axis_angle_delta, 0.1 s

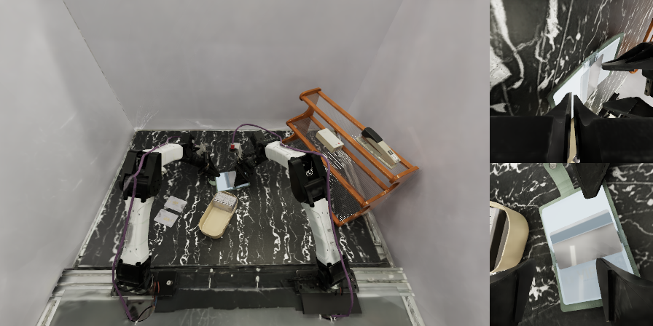R 411 3 40, -13 81 -58, 93 -10 -34, 74. L 448 93 21, 11 -76 -64, 11 -64 76, 0. Camera -110 -20 812, 62 -2 -79, -1 -100 1

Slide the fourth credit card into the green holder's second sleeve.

right position: 1.6 0.7 0.9; rotation: 0.17 -0.78 0.60 17.3; gripper: 8.9
left position: -0.2 -0.2 -0.2; rotation: 0.15 -0.80 -0.58 0.6
